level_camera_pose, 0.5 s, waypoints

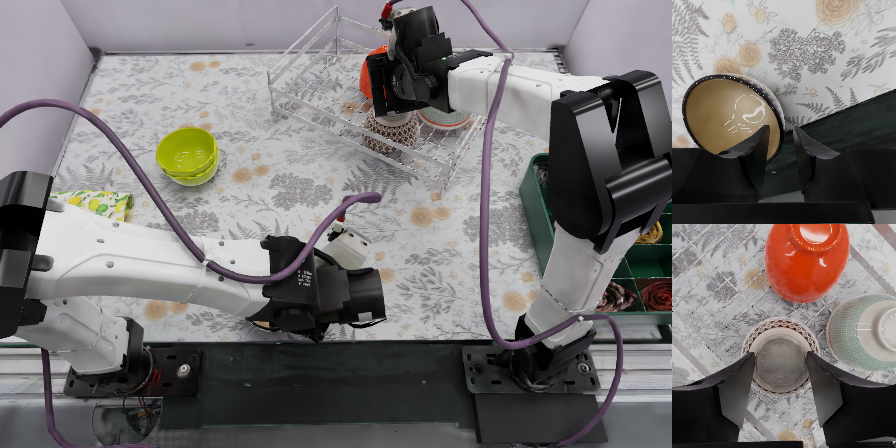R 104 579 599, -19 66 73, 96 -1 26, 56. L -51 646 218, 5 89 45, 85 20 -49, 27. Camera 706, 0 87 50, 100 0 0
R526645400481566573596499526056 L487662305505589545585520451027

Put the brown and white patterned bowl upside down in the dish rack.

R526647401481565574597499525016 L487662305505589545585520451018
